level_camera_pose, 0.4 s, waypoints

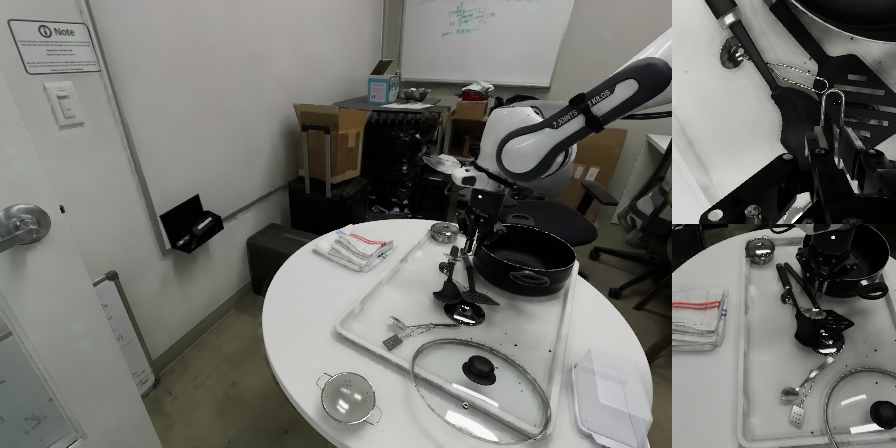R 339 457 721, -9 99 -6, 60 1 -80, 15. Camera 598, 0 47 88, 100 1 0
R585614430491599494560501420015

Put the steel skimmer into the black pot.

R628612450500600499562500421000
